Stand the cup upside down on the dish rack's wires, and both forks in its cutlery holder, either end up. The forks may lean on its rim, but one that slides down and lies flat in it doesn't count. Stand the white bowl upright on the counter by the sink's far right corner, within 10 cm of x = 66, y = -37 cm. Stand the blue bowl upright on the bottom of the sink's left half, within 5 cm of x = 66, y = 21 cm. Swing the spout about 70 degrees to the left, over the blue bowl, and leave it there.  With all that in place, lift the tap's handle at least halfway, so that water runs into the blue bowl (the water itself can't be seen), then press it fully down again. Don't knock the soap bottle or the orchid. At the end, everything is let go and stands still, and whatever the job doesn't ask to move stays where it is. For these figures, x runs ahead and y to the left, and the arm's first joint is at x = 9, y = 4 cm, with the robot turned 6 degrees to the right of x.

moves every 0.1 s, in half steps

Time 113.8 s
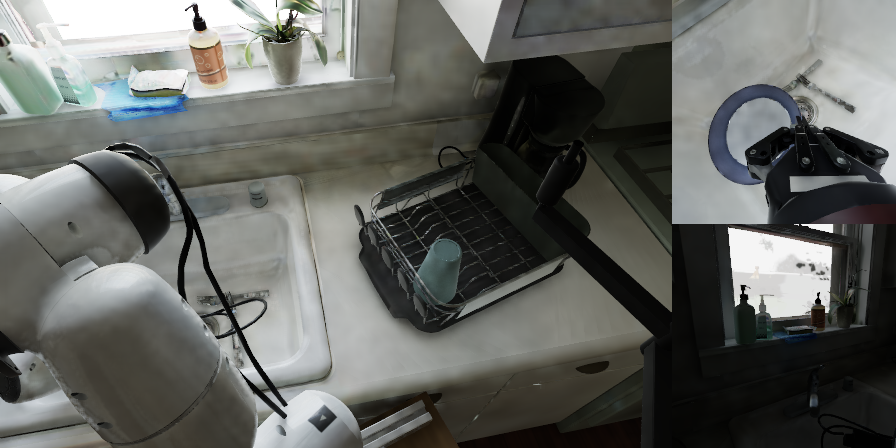C552 R400726353525577559583514447004e437573300

R470520534505502504496
R472518533505502504496
R472518530505502504496
R474516529505502504496
R474516529
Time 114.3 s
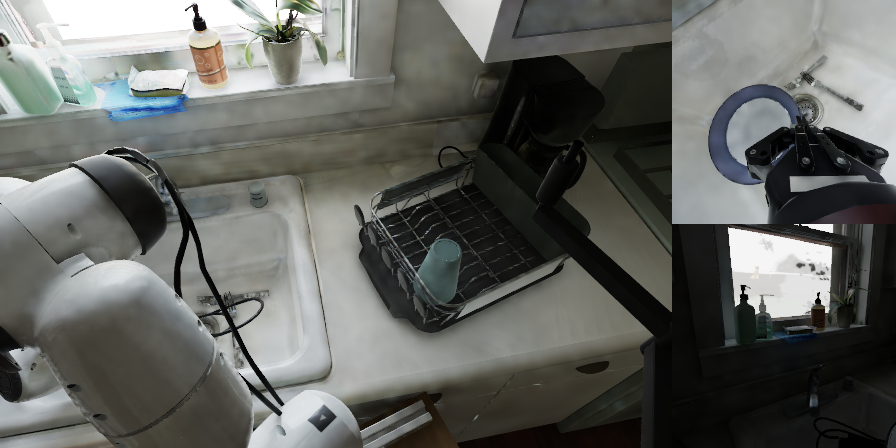C552 R397728354524577559583515447004e435575301

R475516531
R478512529
R480508528
R483506525
R485504524
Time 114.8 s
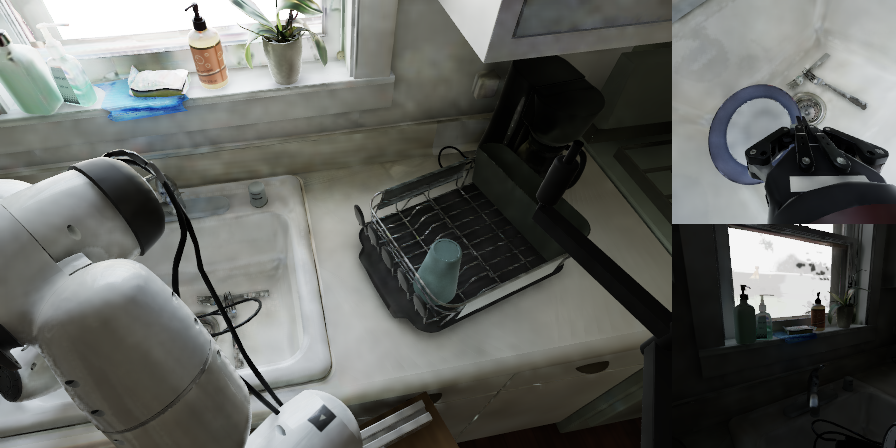C552 R396730355524577559583515447004e434577302

R486502526
R486502526
R488502522
R493504514
R497502507
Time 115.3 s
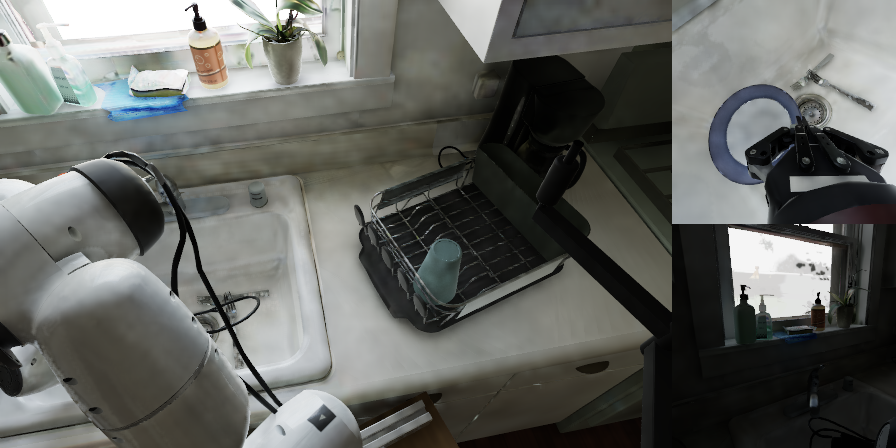C552 R394730358523577560583517446004e433578303

R498502501
hold
R502496499
R503496501
R503496501
R503496501
R503496501
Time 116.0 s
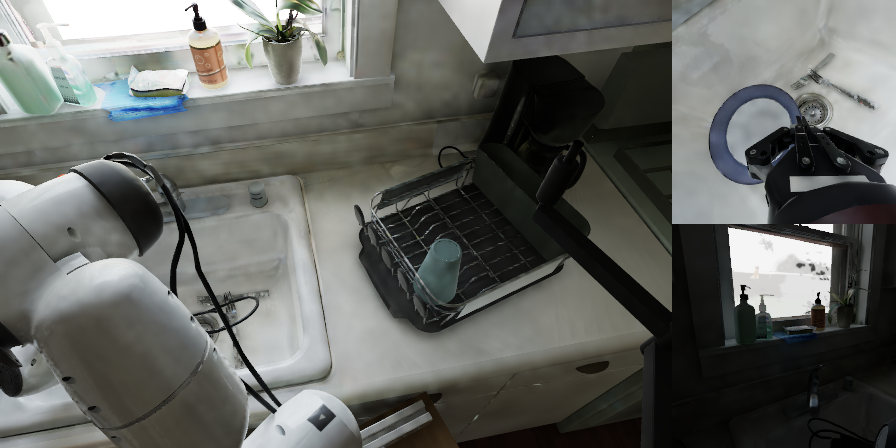C552 R394731358523577560583517446004e432579303

R503496501
R502496499
R502496499
hold
R497510499
R494522502501500502496
R491534504
R489544505501500504496
R487548506
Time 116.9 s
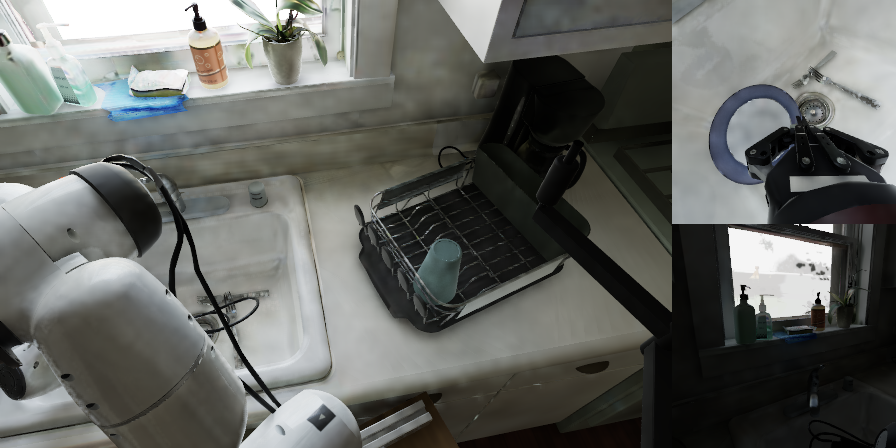C552 R394733358523576561583518447004e431580304

R489542505
R489538505
R489534505
R489532505499500503496
R491528504
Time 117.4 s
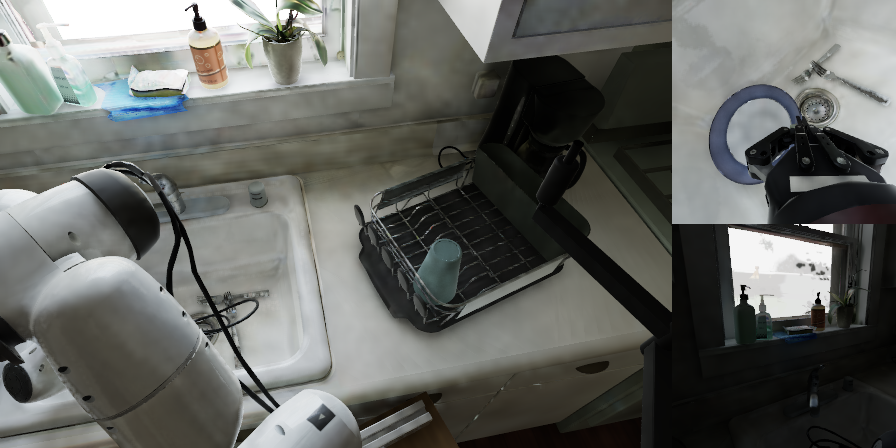C552 R393737359522576561582519447004e429584306

R492528503
R494530502
R494524502
R495520503
R495516503
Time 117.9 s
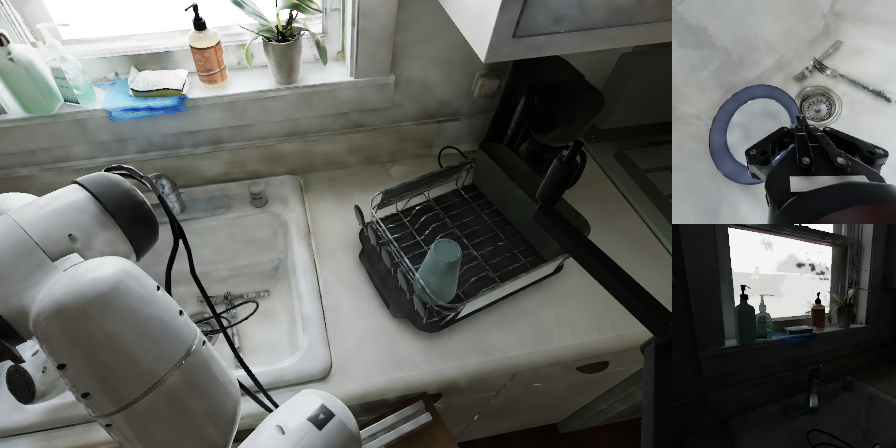C552 R392740359522576561582519446004e428586306

R497514502
R496514501
R497512499
R496510498
R497506499
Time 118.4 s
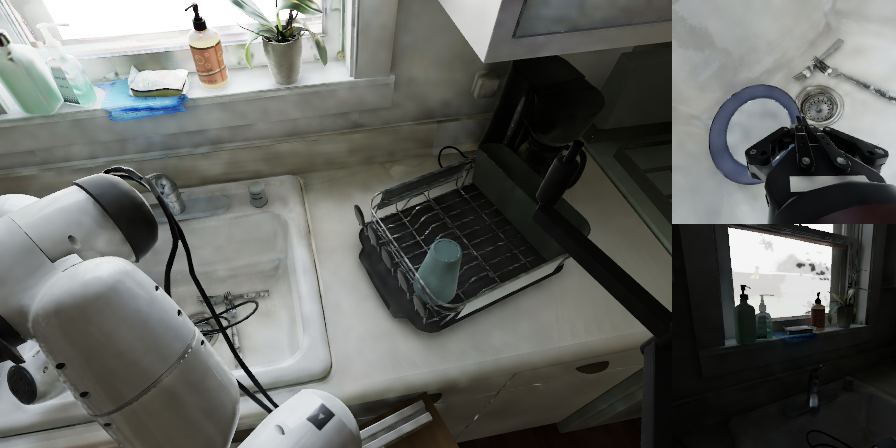C552 R392741359522576561582520446004e428587307

R499506498
R499506498
R501506497
R501506497
R499506496
R499506496
R499504496
R499504496
R501504497
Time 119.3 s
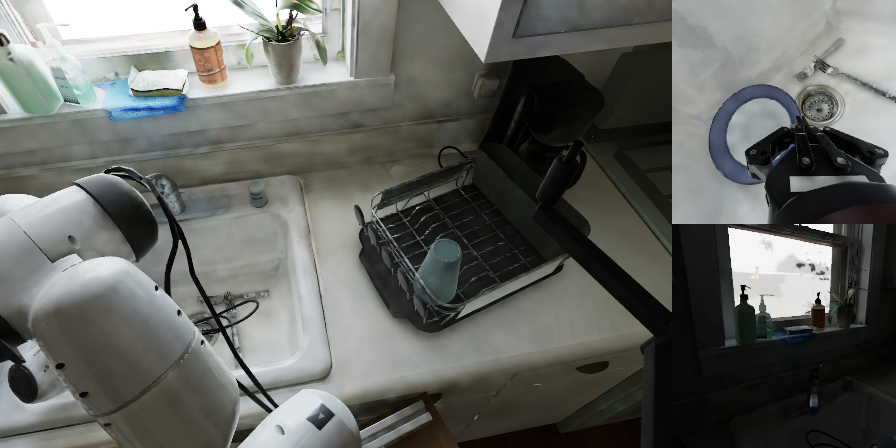C552 R392741360521576561582520446004e427587307

R501504497498500501522
R501504497498500501522
R499502498500500500519
R501494504503502501510
R500472507500500500500
